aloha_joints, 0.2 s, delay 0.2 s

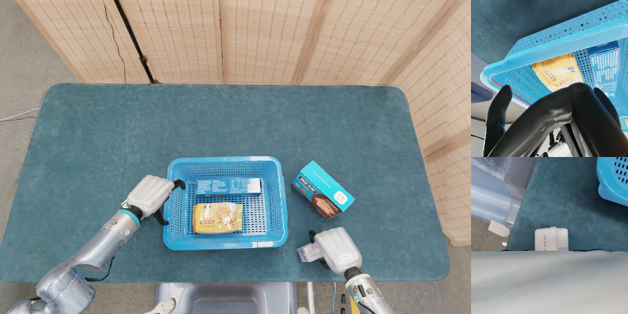R joints -20 -79 45 -125 -39 17 -95, 265 -259 88, -13 32 -94, 93 36 -1, 45, tips -20 92 120, -34 130 136, -34 78 85, -46 79 69, -62 78 62. L joints -11 -96 -63 -120 -14 39 130, 371 146 137, -20 -54 -82, 94 -34 -1, 93, tips 27 76 133, 37 155 133, 37 79 83, 48 81 66, 63 82 57. Camera 230 -16 856, 38 -1 -93, 3 -100 2
[-0.187, -1.672, -1.093, -2.092, -0.244, 0.672, 2.276, 0.94, 0.027, 0.076, 0.133, 0.037, 0.155, 0.133, 0.037, 0.079, 0.083, 0.048, 0.081, 0.066, 0.063, 0.082, 0.057, -0.352, -1.374, 0.788, -2.181, -0.677, 0.301, -1.654, 0.45, -0.020, 0.092, 0.120, -0.034, 0.130, 0.136, -0.034, 0.078, 0.085, -0.046, 0.079, 0.069, -0.062, 0.078, 0.062]

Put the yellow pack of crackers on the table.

[-0.198, -2.031, -1.015, -2.133, 0.104, 0.976, 2.219, 1.00, 0.027, 0.077, 0.133, 0.037, 0.154, 0.133, 0.037, 0.079, 0.083, 0.048, 0.081, 0.066, 0.063, 0.082, 0.057, -0.342, -1.263, 0.831, -2.284, -0.563, 0.338, -1.673, 0.53, -0.020, 0.092, 0.119, -0.034, 0.129, 0.136, -0.034, 0.078, 0.085, -0.046, 0.079, 0.069, -0.062, 0.078, 0.062]
